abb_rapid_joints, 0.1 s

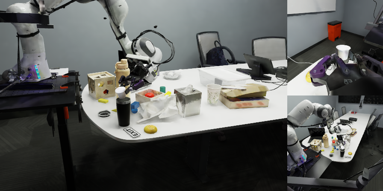R joints -20 55 6 -92 -54 89 -26, 421 -316 180, -71 -59 -39, -65 76 3, 45. Camera 231 -1378 559, 25 90 -35, 96 -27 0
MoveAbsJ [-20.1,55.4,6.2,-91.9,-54.1,89.2,-26.2], vmax, fine, tool0;
g_MoveTo 44.5;

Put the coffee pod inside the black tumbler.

MoveAbsJ [-19.3,58.6,5.4,-89.9,-55.8,90.3,-24.7], vmax, fine, tool0;
g_MoveTo 5.1;
